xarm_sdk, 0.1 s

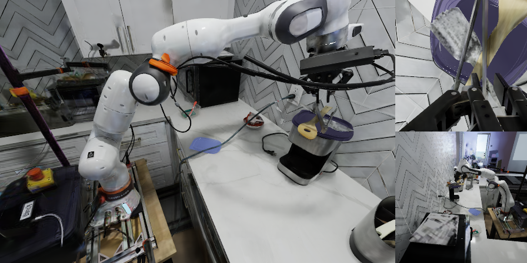R 719 -298 347, 35 -14 -93, -52 79 -32, 24. Camera 115 -564 573, 36 74 -57, 89 -45 -2
arm.set_servo_cartesian([719.1, -297.7, 347.1, -161.1, 11.4, -142.7])
arm.set_gripper_position(232)

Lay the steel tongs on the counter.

arm.set_servo_cartesian([728.3, -299.0, 321.8, -161.1, 9.3, -138.1])
arm.set_gripper_position(231)
